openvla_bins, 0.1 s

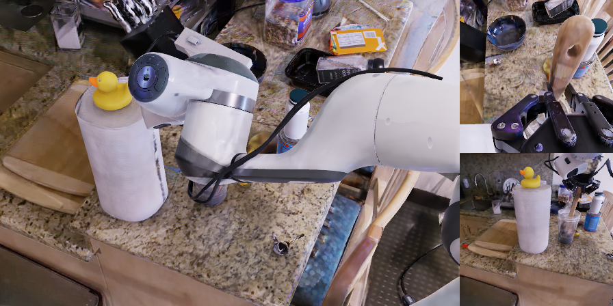R -11 -81 1100, 30 6 95, 83 47 -29, 26. Camera 983, 0 -69 -73

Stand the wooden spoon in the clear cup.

128 129 129 129 129 127 0
